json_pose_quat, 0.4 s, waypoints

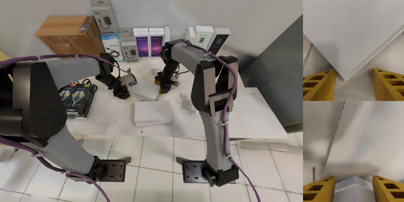R 401 -33 24, -27 32 -91, -92 -37 14, 44. L 380 153 26, 7 -39 -92, -92 -39 10, 43. Camera 84 3 525, 43 2 -90, 1 -100 -2
{"right": {"position": [0.401, -0.033, 0.024], "rotation": [0.058, -0.801, 0.559, 0.206], "gripper": 0.044}, "left": {"position": [0.380, 0.153, 0.026], "rotation": [0.147, 0.822, -0.532, 0.138], "gripper": 0.043}}

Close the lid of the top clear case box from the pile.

{"right": {"position": [0.393, -0.006, 0.037], "rotation": [0.089, -0.802, 0.543, 0.231]}, "left": {"position": [0.383, 0.124, 0.032], "rotation": [0.189, 0.793, -0.549, 0.184]}}
